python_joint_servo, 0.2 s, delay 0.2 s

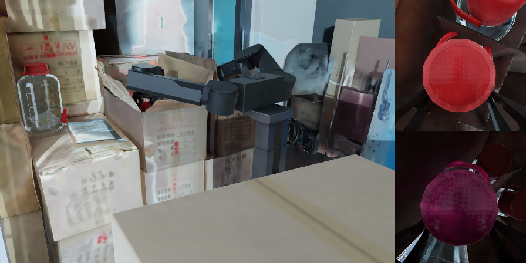R joints 74 149 -45 -63 -113 16 43, 610 -258 779, 30 21 -93, 58 -82 0, 100. L joints 100 -34 -102 88 111 64 -55, 571 204 844, 36 6 -93, 17 -98 1, 97. Camera -959 1178 1343, 70 -62 -34, -66 -75 0
right.servo_j([1.297, 2.593, -0.793, -1.101, -1.978, 0.271, 0.752])
right.gripper.move(0.100)
left.servo_j([1.754, -0.591, -1.777, 1.538, 1.934, 1.110, -0.967])
left.gripper.move(0.097)

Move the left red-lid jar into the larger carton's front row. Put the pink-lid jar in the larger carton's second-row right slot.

right.servo_j([1.297, 2.593, -0.791, -1.100, -1.980, 0.275, 0.752])
right.gripper.move(0.058)
left.servo_j([1.823, -0.566, -1.791, 1.518, 1.926, 1.113, -1.018])
left.gripper.move(0.056)
